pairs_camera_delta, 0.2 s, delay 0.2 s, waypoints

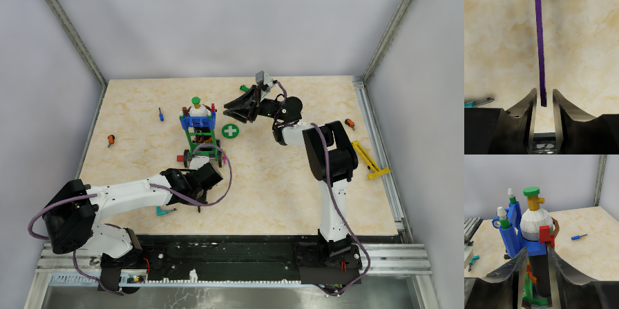R -14 -149 902, -97 -18 -14, 7 -81 59, 23. L -111 146 953, 7 3 100, 99 8 -7, 20. Camera 946, -4 -49 -87

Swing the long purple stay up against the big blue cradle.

R: position x=-3 y=+48 z=+33 rotation rx=+3.3 ry=+6.9 rz=-6.6 grip=-1 | L: position x=+0 y=+1 z=-17 rotation rx=-1.0 ry=-1.3 rz=-2.5 grip=+1
